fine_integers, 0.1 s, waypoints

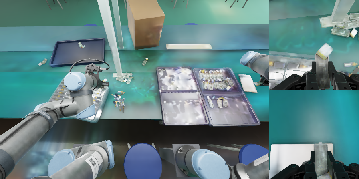R 473 -897 85, -5 -39 -92, -99 13 0, 22. L 442 222 133, 47 -6 -88, -11 -99 0, 22. Camera 77 -2 766, 45 1 -89, 0 -100 -1
47266,-89655,8527,18552,-21189,3815,2234,44217,22212,13342,30089,-1714,7633,2238

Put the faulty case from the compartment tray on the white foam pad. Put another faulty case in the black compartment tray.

47223,-89618,8423,18619,-21110,3805,44,45227,20364,13348,30109,-1681,7606,14
